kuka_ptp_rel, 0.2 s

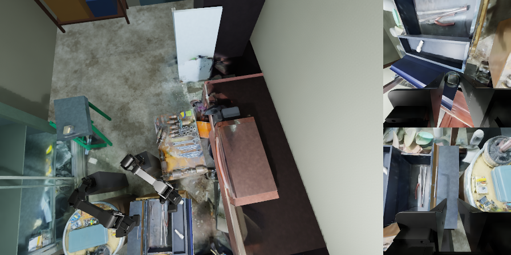R joints -139 118 112 -72 21 57, 373 39 287, 38 -16 -91, -33 -94 2, 20. L joints -151 97 69 -33 13 134, 381 371 239, 53 4 -85, -81 33 -49, 24. Camera 292 529 1458, -28 12 -95, 41 91 0

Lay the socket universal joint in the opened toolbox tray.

R: GRIP(20.2)
L: PTP_REL {A1 -4.49, A2 8.11, A3 8.56, A4 -1.03, A5 0.60, A6 3.39}
L: GRIP(0.0)
